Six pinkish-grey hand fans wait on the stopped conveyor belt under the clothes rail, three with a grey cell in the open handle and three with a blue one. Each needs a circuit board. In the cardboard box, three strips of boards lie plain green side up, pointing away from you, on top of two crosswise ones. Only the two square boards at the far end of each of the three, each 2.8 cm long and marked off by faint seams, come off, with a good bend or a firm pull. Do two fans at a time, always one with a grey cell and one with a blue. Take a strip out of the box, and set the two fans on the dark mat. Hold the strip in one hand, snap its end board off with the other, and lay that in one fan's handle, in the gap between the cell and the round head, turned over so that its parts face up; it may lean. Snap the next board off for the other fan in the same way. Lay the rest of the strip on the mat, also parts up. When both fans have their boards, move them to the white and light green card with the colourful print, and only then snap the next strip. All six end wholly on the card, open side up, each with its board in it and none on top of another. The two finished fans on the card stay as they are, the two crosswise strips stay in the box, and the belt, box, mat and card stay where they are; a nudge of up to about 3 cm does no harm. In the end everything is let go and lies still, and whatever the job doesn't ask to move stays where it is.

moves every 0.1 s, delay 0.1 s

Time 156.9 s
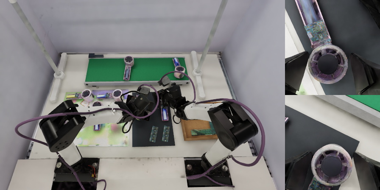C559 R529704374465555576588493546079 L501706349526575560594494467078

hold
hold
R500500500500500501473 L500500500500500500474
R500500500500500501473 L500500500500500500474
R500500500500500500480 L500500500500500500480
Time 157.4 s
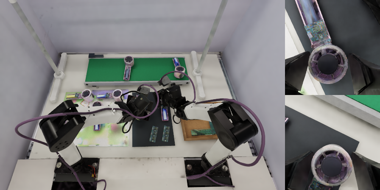C559 R529704374465555576588493546066 L501706349526575560594494467066

R500500500499500500494 L500499500500500500494
R500500500499500500494 L500499500500500500494
R500500500499500500494 L500499500500500500494
R500496499499500500460 L500494500500500500460
R499491498 L499489500
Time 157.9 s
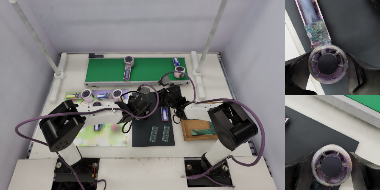C559 R529704374465555576588493546059 L501706349526575560594494467059

R491484496500499500490 L494477493
R483477493 L489465487
R484477493 L489465487
R475478492502499501490 L486461483
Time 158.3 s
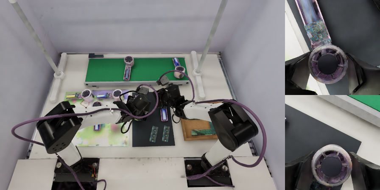C559 R527703373464557574588493548059 L498703347525576559594495467059

R472484491 L483464478
R465488488500500500490 L477466471
R472491490 L481474475
R473495491 L475479476
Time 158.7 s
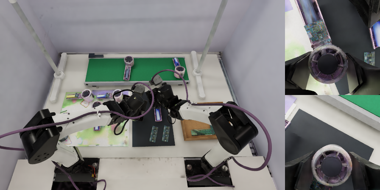C559 R514697370460554574586494551059 L494691341528575560594491467059

R472500491499502498490 L470483478501499503490
R465502489 L463483474501499504490
R469501489499500498490 L470482479501499503490
R470498490 L467483483502499502490
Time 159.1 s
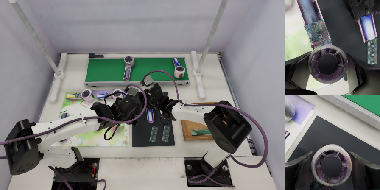C559 R503696367458554573585493553059 L486687334528575560594491467059

R472496491500502499490 L462490486501499503490
R465494490500502498490 L453494484501499504490
R470496490 L460493488501499504490
R470499489 L460493490501500503490
